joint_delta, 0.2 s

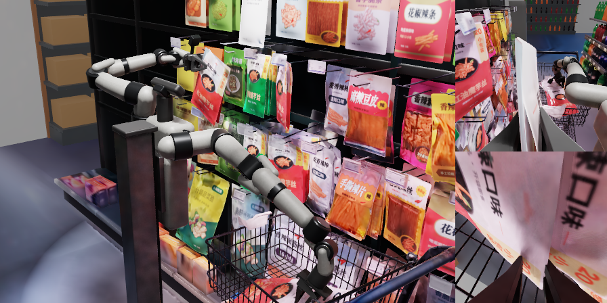R joints -1 92 -34 -38 24 -5 -86, 44 -704 829, -39 29 -87, 26 -88 -41, 18. L joints -95 107 -62 -126 102 10 -77, 302 120 1375, 3 -100 -6, -100 -3 0, 14. Torso joints 599. Base. Camera -881 -1586 1768, 57 75 -34, 80 -60 0

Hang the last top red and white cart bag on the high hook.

R490510477491514501504492 L500500500500500500500486 B500500500
